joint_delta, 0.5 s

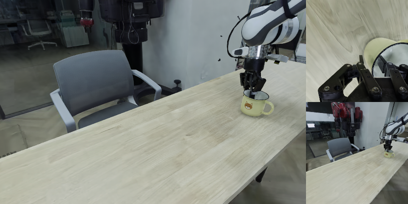R joints -42 60 15 -71 -16 121 -84, 597 -367 59, -14 8 -99, -86 48 16, 37. Camera 289 396 448, 69 -52 -50, -61 -79 -2

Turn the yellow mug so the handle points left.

R499496502496500500499496
